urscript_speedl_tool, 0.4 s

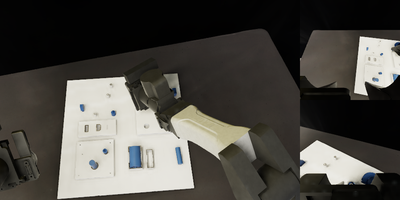R -39 721 382, -47 54 70, 83 0 56, 35. L -291 544 121, -18 70 69, 97 1 24, 74. Camera 754, 0 89 45, 100 1 0

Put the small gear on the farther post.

speedl(in_tool([-0.001, -0.001, 0.001, -0.01, 0.00, 0.00]), a=5) # right
rq_move(135) # right
speedl(in_tool([0.000, 0.000, 0.000, 0.00, 0.00, 0.00]), a=5) # left
rq_move(1) # left
